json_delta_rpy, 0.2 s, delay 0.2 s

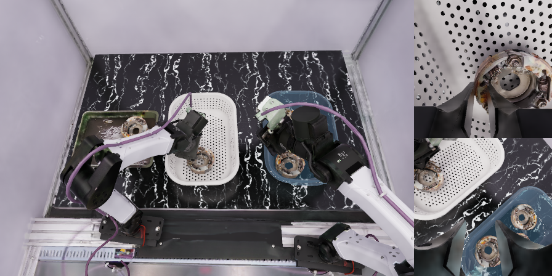R 251 -78 265, 60 63 -49, 79 -56 24, 41. L 255 157 51, 41 -4 -91, -15 -99 -3, 18. Camera -161 -2 973, 47 10 -88, 13 -99 -4

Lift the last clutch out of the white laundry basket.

{"right": {"grip": 0.47}, "left": {"position": {"x": -2.1, "y": 0.2, "z": 4.1}, "rotation": {"roll": 1.7, "pitch": 1.6, "yaw": -2.1}, "grip": 0.00}}
